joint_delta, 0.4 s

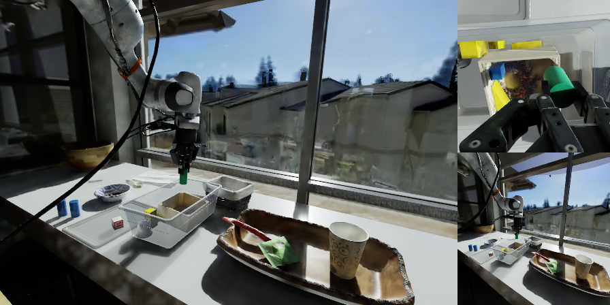R joints 18 22 -13 -112 12 133 87, 607 82 177, -2 9 -100, 100 0 -2, 30. Camera -13 -469 435, 84 49 -22, 50 -86 2

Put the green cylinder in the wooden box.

R430492488439541541380471
